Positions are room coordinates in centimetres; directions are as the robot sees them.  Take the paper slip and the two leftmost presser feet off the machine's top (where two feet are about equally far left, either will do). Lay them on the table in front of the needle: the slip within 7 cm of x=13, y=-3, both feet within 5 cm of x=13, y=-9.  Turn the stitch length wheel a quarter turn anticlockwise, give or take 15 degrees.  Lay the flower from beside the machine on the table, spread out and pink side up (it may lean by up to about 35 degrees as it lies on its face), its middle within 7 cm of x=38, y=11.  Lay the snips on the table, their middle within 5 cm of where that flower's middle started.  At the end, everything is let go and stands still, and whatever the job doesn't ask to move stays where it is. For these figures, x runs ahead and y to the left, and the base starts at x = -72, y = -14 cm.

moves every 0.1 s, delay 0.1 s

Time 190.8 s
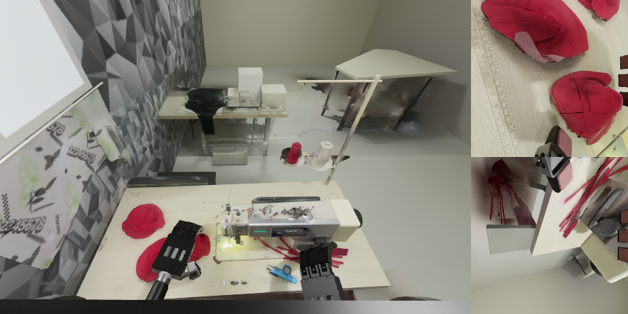C543 R574695296471574561569471566106e586626172 L454716327579554529551469419113e401652205 E500543

L500504500
L500503500
L500503501
L500503501
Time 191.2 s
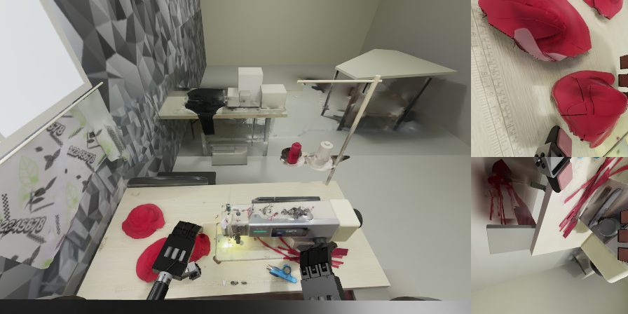C543 R574695296471574561569471566106e586626172 L454718328579554529551469420113e400653207 E500543

L500503500
L500502500
L500502500
L500502500
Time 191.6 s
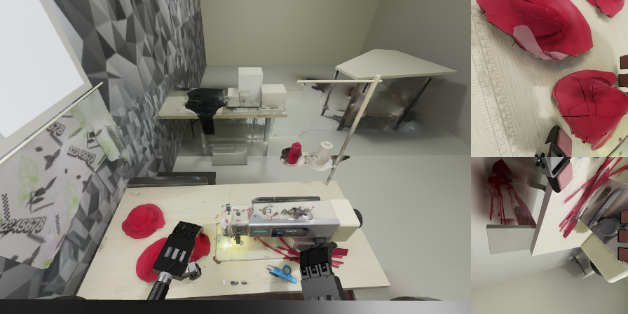C543 R574695296471574561569471566106e586626172 L454719328579554529551469420113e399653208 E500543

L499503500
L500503500
L500502500
L500500500
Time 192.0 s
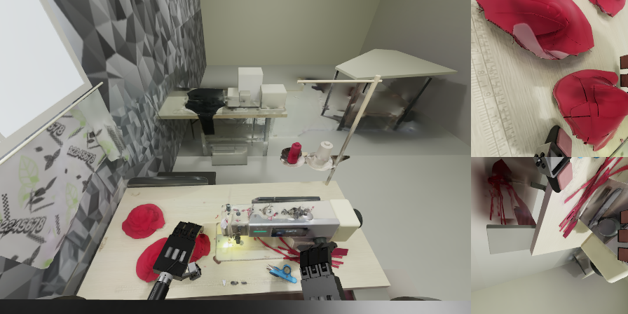C543 R574695296471574561569471567106e586626172 L454720328579553529550469420113e399653208 E500543

L500500500
L499496499
L500496500
Le501499499
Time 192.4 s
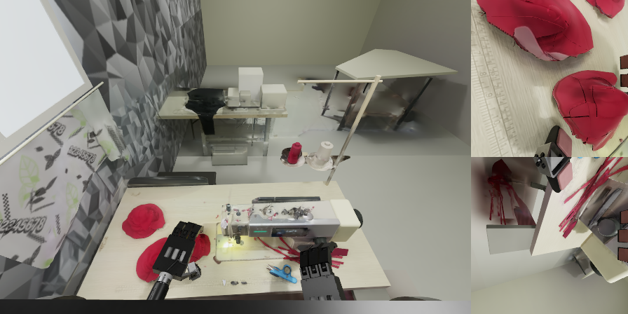C543 R574695296471574561569471566106e586626172 L454719328579554529550469419113e399653207 E500543

hold
hold
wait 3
L500500499501500500493
L500500499503500501493
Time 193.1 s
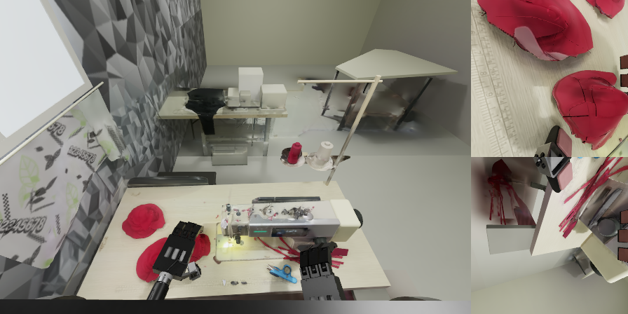C543 R574695296471574561569471566106e586626172 L454718328579553529551469419110e399653207 E500543

L500500498503500502500
L501500499503500502500
L501500499504500502493
L501500499504501502493
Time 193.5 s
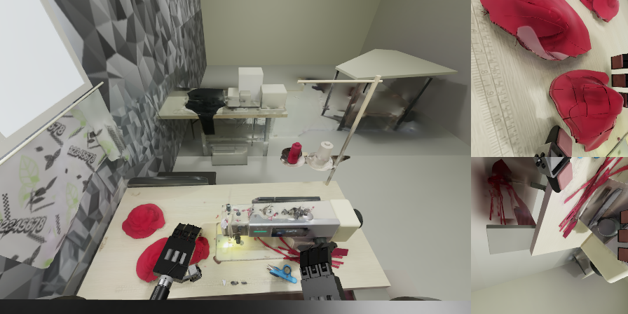C543 R574695296471574561569471566106e586626172 L454718327578554532552474418103e396654208 E500543

L500500499503501502500
L500500500503500502500
L500500500503500501495
L500500500503500501495
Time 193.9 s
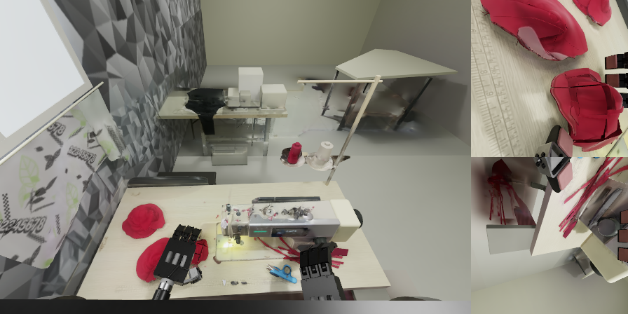C543 R574695296471574561569471566106e586626172 L454718327577554535552480417096e394655210 E500543

hold
hold
hold
hold
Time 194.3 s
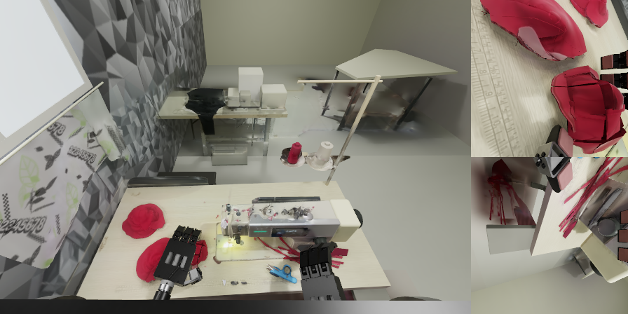C543 R574695296471574561569471566106e586626172 L454718327576554536552482417094e394655211 E500543

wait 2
L500496500
L500492500
L500491500
L500490500
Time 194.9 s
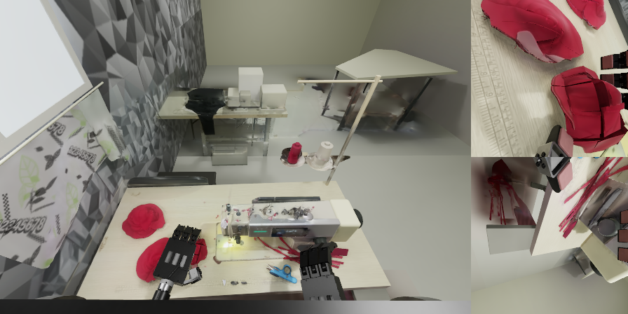C543 R574695296471574561569471566106e586626172 L454716327576554536552482416094e394654209 E500543

L500490500
L500491500
L500491500
L500491499
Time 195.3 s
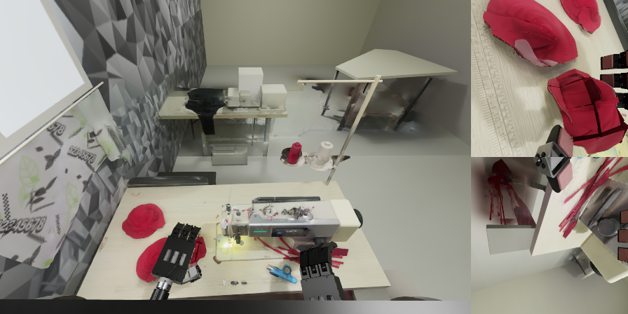C543 R574695296471574561569471566106e586626172 L454712327576554536552482416094e395653207 E500543

L500495499
hold
hold
hold
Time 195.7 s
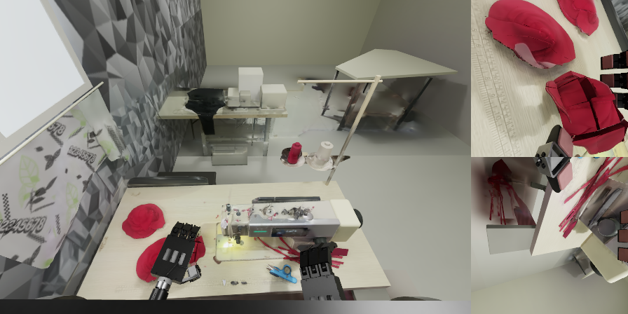C543 R574695296471574561569471566106e586626172 L454710327576554536552482417094e395653206 E500543

L501496502501501495500
L501492504501502489500
L499492505501502488500
L499492505501502489500
L500491505501502489500
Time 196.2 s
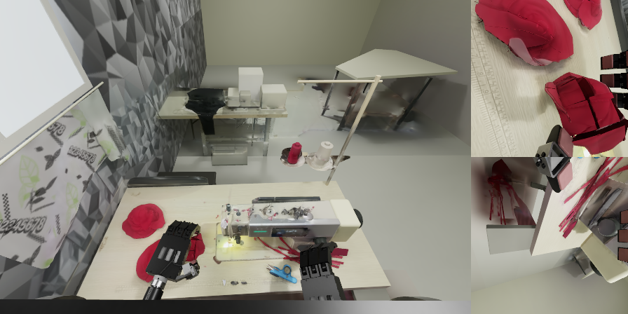C543 R574695296471574561569471567106e586626172 L454707328585540534547475415094e388654209 E500543

L500491505501502488500
L500492505501502488500
L499492505501502489500
L499496503501502494500
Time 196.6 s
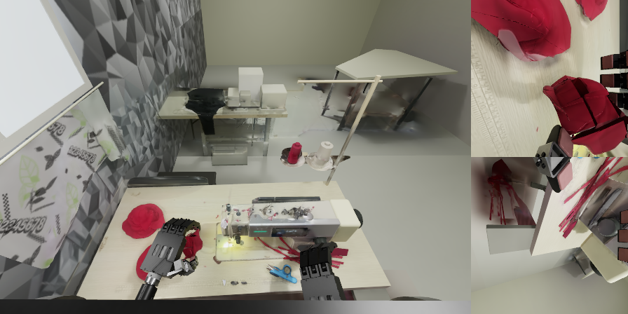C543 R574695296471574561569471567106e586626172 L455703330592523532539467414094e380655213 E500543

hold
hold
hold
hold
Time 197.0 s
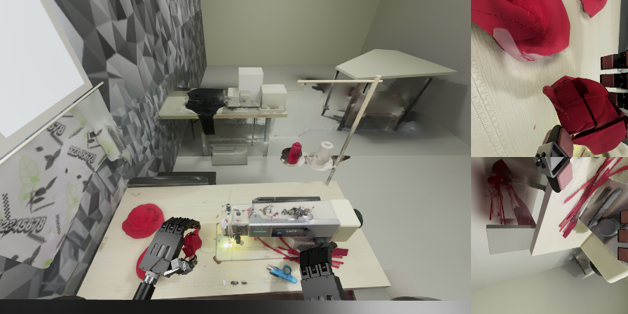C543 R574695296471574561569471567106e586626172 L455703331593520531536467413094e378656216 E500543

L501500506499498498500
L503499512499497496500
L504498514499497495500
L504499514499497495500
L503499508500498497500
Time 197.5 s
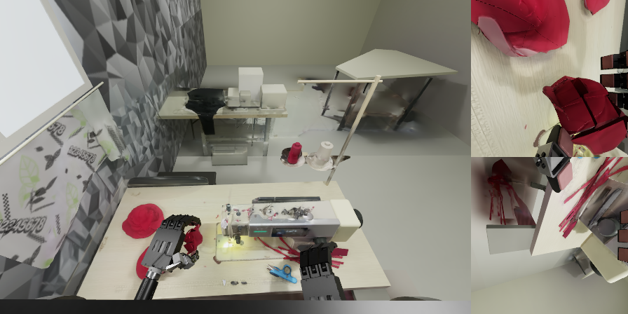C543 R574695296471574561569471567106e586626172 L456703335593515535538463415094e381656218 E500543

L503499508500498497500
L503499512499498496500
L504498514499497496500
L504499514499497495500
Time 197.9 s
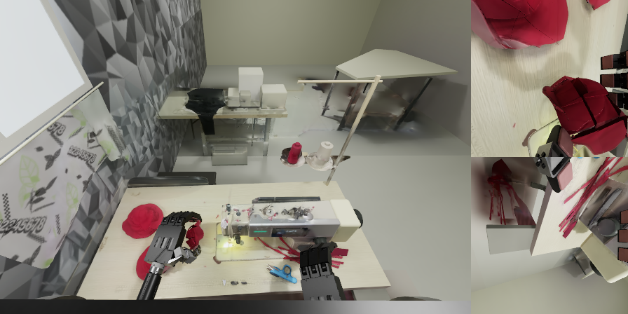C543 R574695296471574561569471567106e586626172 L457702340592511538539461417094e384657221 E500543

L503499509499498497500
L502499509500498497500
L503499512499497495500
L504499514499497496500
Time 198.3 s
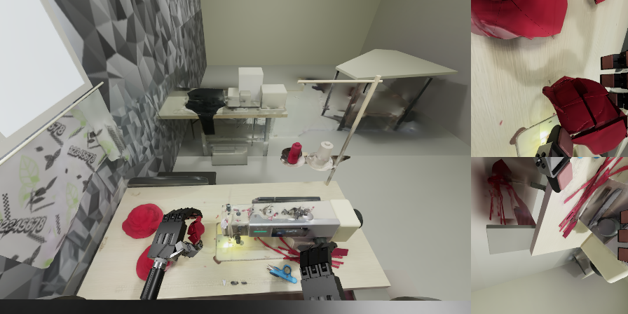C543 R574695296471574561569471567106e586626172 L458702344591506541540457419094e387658224 E500543

L504498513499497495500
L503499508500498497500
L502499509500498497500
L503499512499498496500
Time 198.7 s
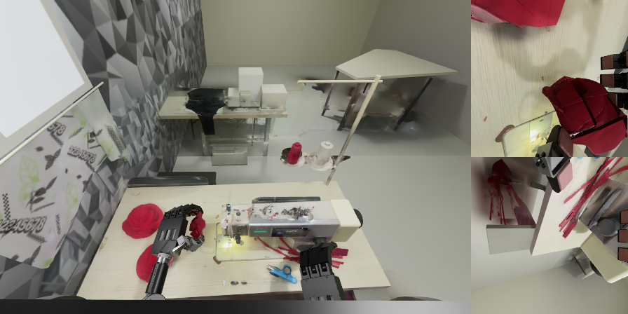C543 R574695296471574561569471567106e586626172 L459702349589501545540454421094e391658228 E500543

L504498514499497496500
L504498513499497495500
L503499509499498497500
L502499508500498498500
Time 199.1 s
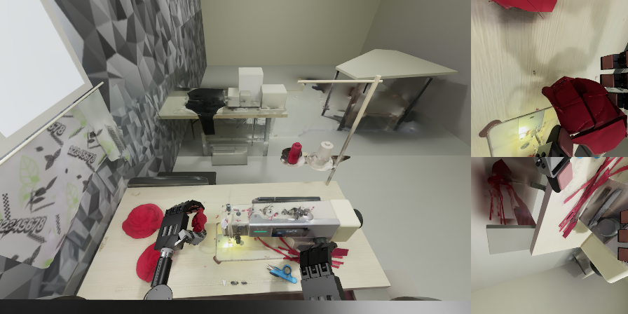C543 R574695296471574561569471567106e586626172 L461701354588496548540450423094e395658232 E500543

L503499509500498496500
L503499510499498496500
L503499509499498497500
L502499508500498497500
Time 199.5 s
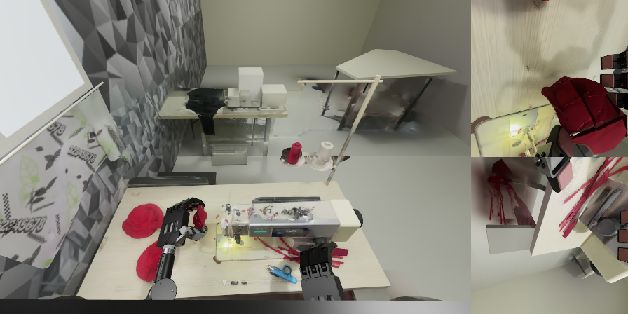C543 R574695296471574561569471566106e586626172 L462701358586493551540448425094e397658235 E500543

L502499508
L502500506499499499500
L502499505499499498500
L502499505500499498500
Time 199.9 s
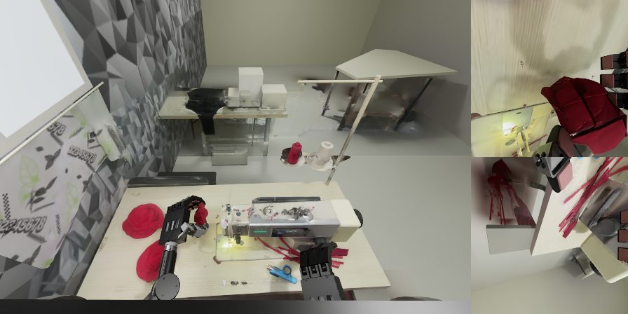C543 R574695296471574561569471566106e586626172 L463701361584490553540446426094e400658237 E500543

L501500505500499498500
L501500504
L501499504500499499500
L501499504500499498500
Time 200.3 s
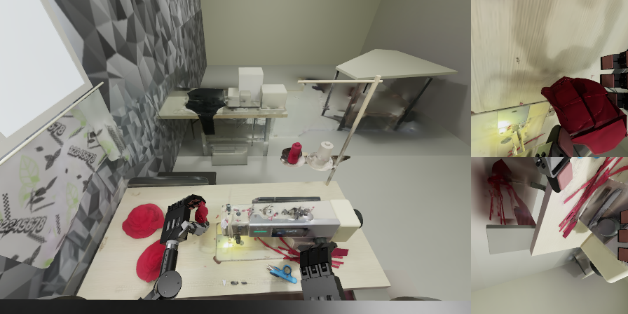C543 R574695296471574561569471566106e586626172 L463701363583489554540445427094e401658239 E500543

L501499504
L501500503499499499500
L501500502
L501499502
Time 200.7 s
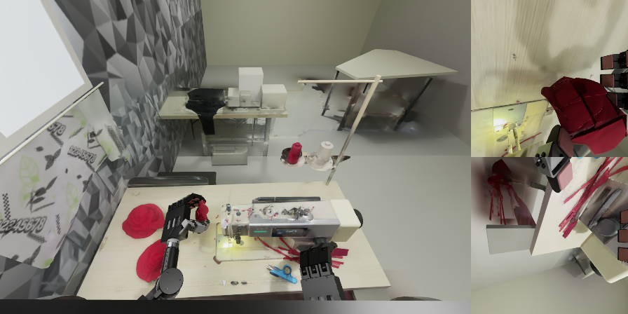C543 R574695296471574561569471566106e586626172 L463700364582487555540443428094e402658240 E500543

L501500503500499499500
L501500503
L501499502e498500505
L501499502
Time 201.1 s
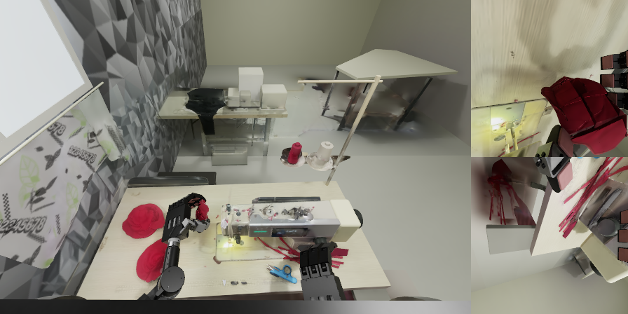C543 R574695296471574561569471566106e586626172 L464700365582487556540443428094e403657241 E500543

L501500503500500499500
L500500503
L500499502500499499500
L501500502
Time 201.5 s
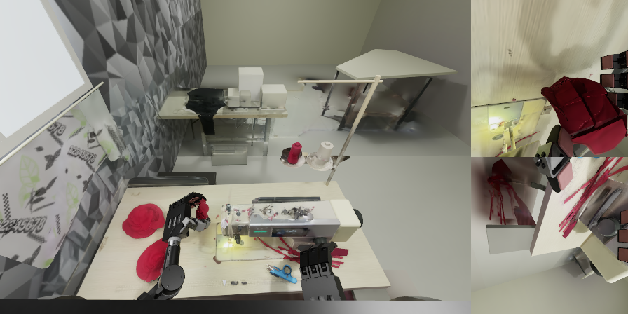C543 R574695296471574561569471567106e586626172 L464700366581486556540442429094e402657242 E500543

L501500502
hold
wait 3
L501505501500500499500
L501510501
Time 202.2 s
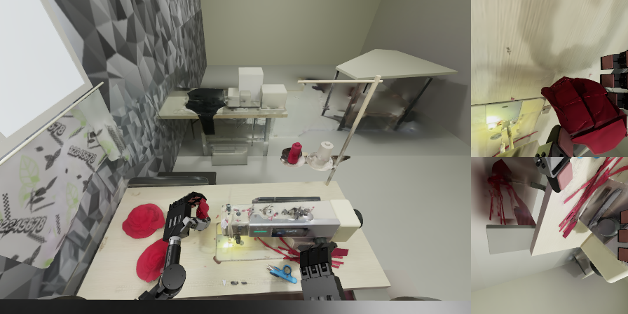C543 R574695296471574561569471567106e586626172 L464701367581485557539442429094e403657243 E500543

L501512501500500499500
L501512501
L498508500
L495505498500500502500
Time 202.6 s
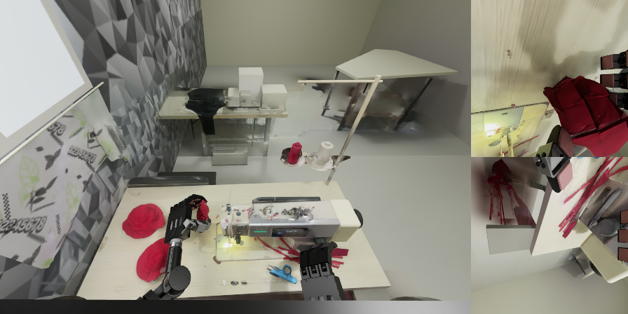C543 R574695296471574561569471566106e586626172 L464705367581484557539441429094e404657246 E500543

L492505498
L491504497500500502500
L494503498
L500500500500500500500
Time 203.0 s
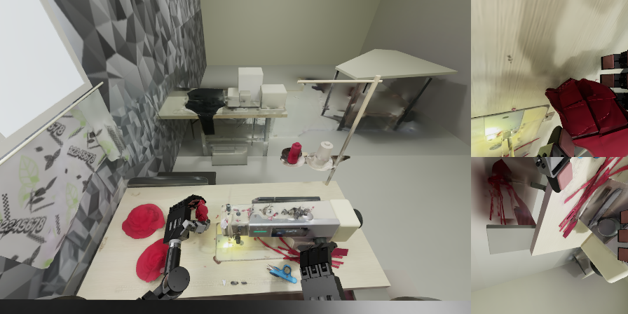C543 R574695296471574561569471566106e586626172 L463706367581485557539442429094e403657245 E500543

L500500500500500500500
L498501499
L498501499
hold
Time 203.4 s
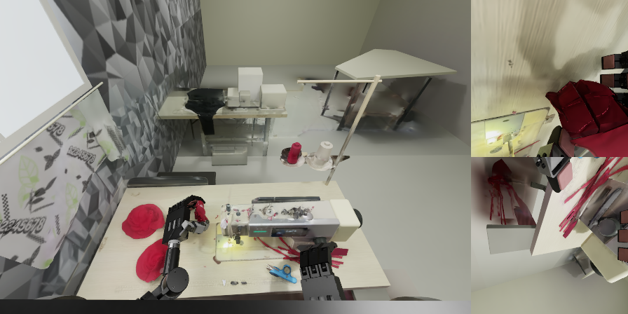C543 R574695296471574561569471566106e586626172 L462706366581485557540442429094e402657245 E500543

hold
hold
hold
L497500499499500505500
L493500498499500510500
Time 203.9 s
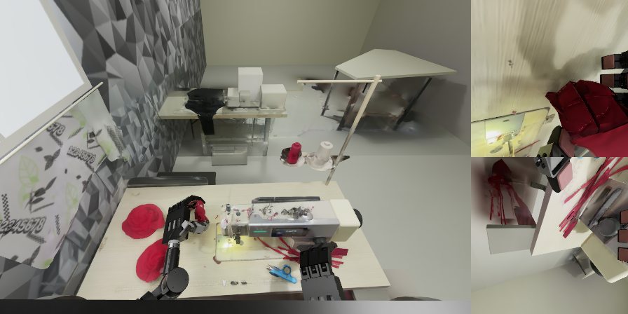C543 R574695296471574561569471566106e586626172 L462707366581487557541443429094e402657245 E500543

L492500497499499509500
L492501497499499508500
L496501499500500504500
L496501499500500504500
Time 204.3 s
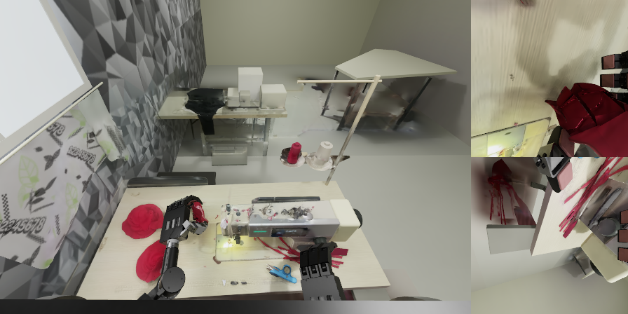C543 R574695296471574561569471567106e586626172 L459707365582498558548448430094e402657242 E500543

L494501498499500506500
L495501498499500504500
L495501499500500503500
L495501499500500504500
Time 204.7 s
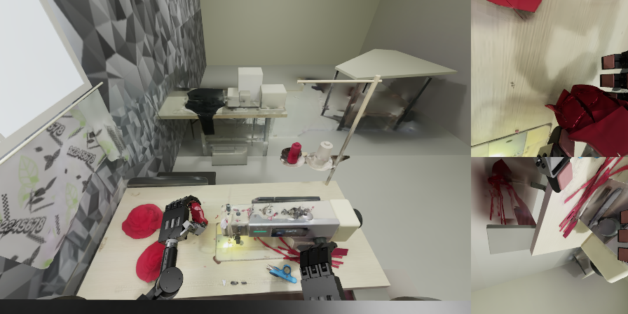C543 R574695296471574561569471567106e586626172 L457707365582504558552451430094e402658240 E500543

L495501498500500504500
L496501498500500503500
L497501499500500502500
L497501499499500502500
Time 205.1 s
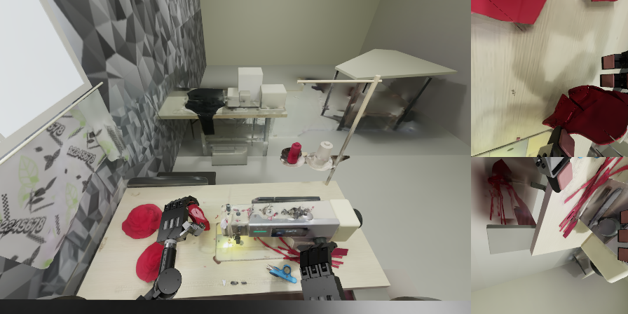C543 R574695296471574561569471567106e586626172 L455708364581509558554454430094e401658239 E500543

L496501499499499503500
L497501499
L498501499500500502500
L498501499
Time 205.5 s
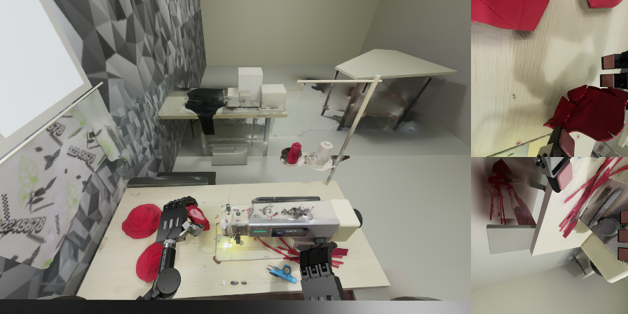C543 R574695296471574561569471567106e586626172 L453708364581512558557455431094e401658238 E500543

L498500499
L498500500500500502500
L498501500
L498500499500500501500
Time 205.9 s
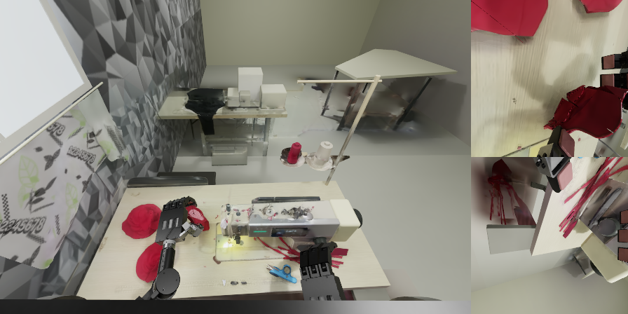C543 R574695296471574561569471567106e586626172 L452708364580514558558456431094e401658238 E500543

L498500499500500502500
L498501499
L498501499500500502500
L498501499
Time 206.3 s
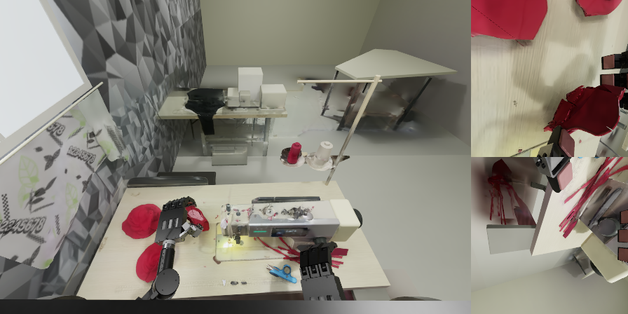C543 R574695296471574561569471567106e586626172 L452708363580516558559458431094e401658237 E500543

L498500500500500501500
L498500500499500502500
hold
hold
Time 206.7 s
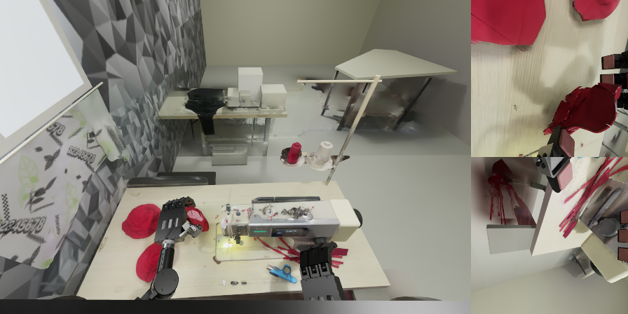C543 R574695296471574561569471567106e586626172 L451709363579519558560459431094e401658237 E500543

hold
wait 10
L497502499500500502500
L494504498500500505500
L493504498500500506500
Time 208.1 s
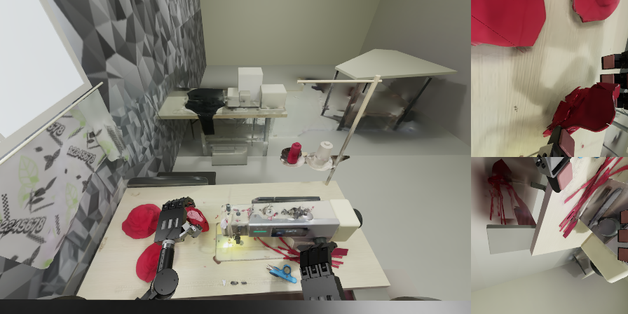C543 R574695296471574561569471567106e586626172 L450709363579521558561460431094e401658237 E500543

L494504498500500506500
L494504498499500506500
L494504498499499506500
L497502497500499503506
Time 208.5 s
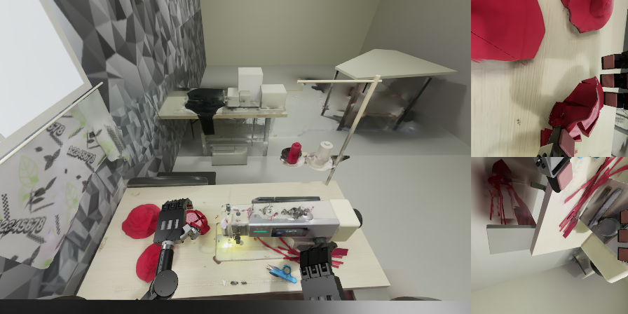C543 R574695296471574561569471567106e586626172 L447711362576529558565466432094e401658236 E500543

L501502496500500500506
L501502496500500500508
L501501496500500500506
L501499495500500500508
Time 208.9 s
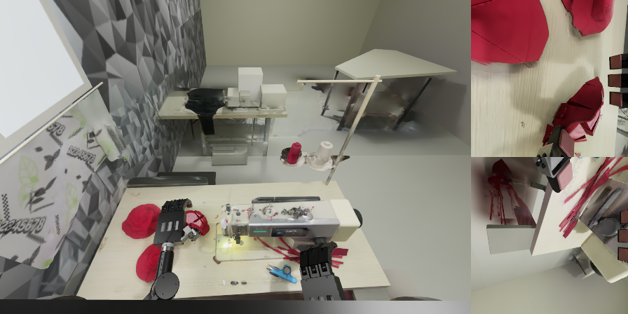C543 R574695296471574561569471567106e586626172 L447712360576530558565467432105e401658235 E500543

L501498495500500500506
L502497495500500500507
L502496495500500500505
L501491496
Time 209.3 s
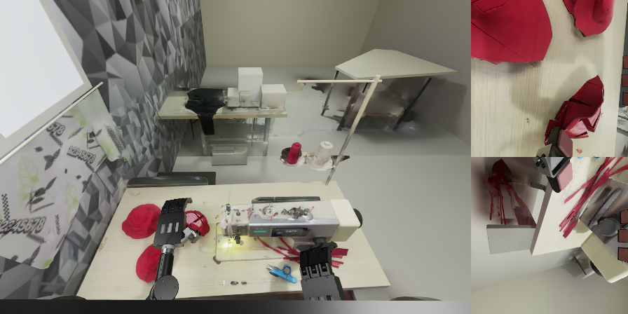C543 R574695296471574561569471567106e586626172 L448711358576530558565467432117e402657232 E500543

L500487498
L500487498
L501491498
L501491498
